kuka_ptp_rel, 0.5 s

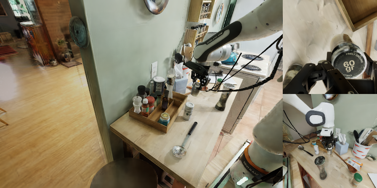R joints -12 -2 -13 -135 2 135 72, 458 -212 139, 3 1 -100, 99 -17 3, 55. Camera 37 566 629, 66 -49 -57, -59 -81 0

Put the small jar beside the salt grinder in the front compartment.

PTP_REL {A1 0.15, A2 0.25, A3 -0.23, A4 0.17, A5 0.28, A6 -0.09, A7 -0.14}
GRIP(14.6)
